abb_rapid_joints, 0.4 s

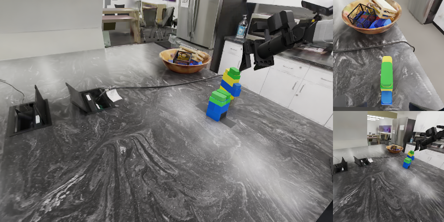R joints -29 95 80 -22 10 7, 394 -242 185, 61 -53 -59, -66 -76 0, 73. Camera 298 563 454, 43 -69 -58, -83 -56 5
MoveAbsJ [-28.7,94.7,79.8,-21.8,9.9,7.3], vmax, fine, tool0;
g_MoveTo 73.2;

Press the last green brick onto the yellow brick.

MoveAbsJ [-28.4,94.4,79.8,-21.8,10.4,7.8], vmax, fine, tool0;
g_MoveTo 74.0;
